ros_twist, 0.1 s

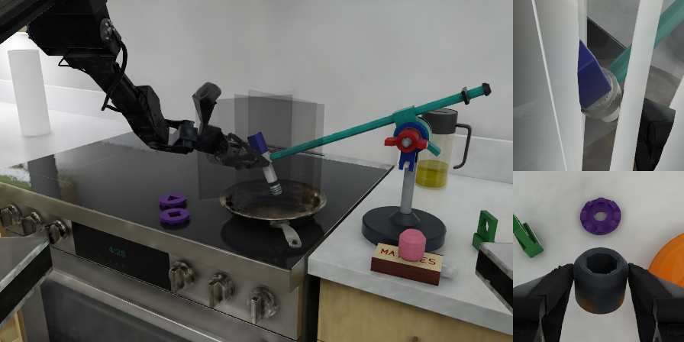R 288 -437 124, 72 -39 -58, -52 -85 -7, 40. L 588 -2 116, 33 -89 -31, -94 -35 3, 38. Camera -290 7 397, 94 0 -33, 0 -100 0

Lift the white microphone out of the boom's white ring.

right_twist: {linear: {x: -0.150, y: -0.204, z: -0.059}, angular: {x: 0.07, y: 0.27, z: -0.72}}
right_gripper: {position: 0.026}
left_twist: {linear: {x: -0.003, y: -0.004, z: -0.009}, angular: {x: -0.08, y: 0.03, z: 0.02}}
left_gripper: {position: 0.058}
